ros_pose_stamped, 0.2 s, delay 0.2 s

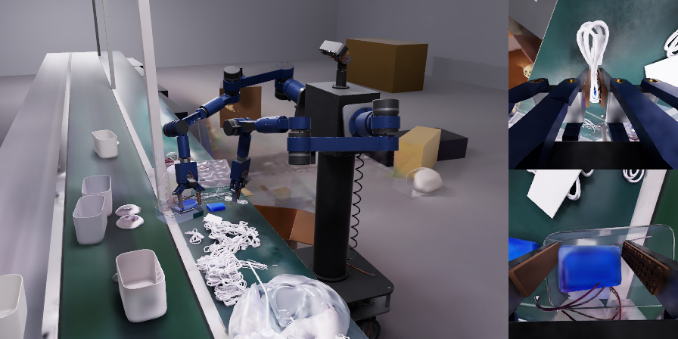R 581 -61 49, 0 34 -94, 96 27 10, 74. L 386 -63 58, 11 -14 -98, 77 64 -1, 8. Camera 938 1677 851, -32 -88 -34, -94 34 0
right_pose: {position: {x: 0.5809, y: -0.0615, z: 0.0485}, orientation: {x: -0.589, y: -0.790, z: -0.138, w: 0.101}}
right_gripper: {position: 0.0742}
left_pose: {position: {x: 0.3861, y: -0.0625, z: 0.0580}, orientation: {x: 0.422, y: 0.902, z: -0.041, w: 0.081}}
left_gripper: {position: 0.0079}

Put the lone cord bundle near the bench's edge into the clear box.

right_pose: {position: {x: 0.5276, y: -0.0708, z: 0.0775}, orientation: {x: -0.613, y: -0.770, z: -0.145, w: 0.099}}
right_gripper: {position: 0.0698}
left_pose: {position: {x: 0.4434, y: 0.0246, z: 0.0958}, orientation: {x: 0.266, y: 0.953, z: -0.060, w: 0.131}}
left_gripper: {position: 0.0016}
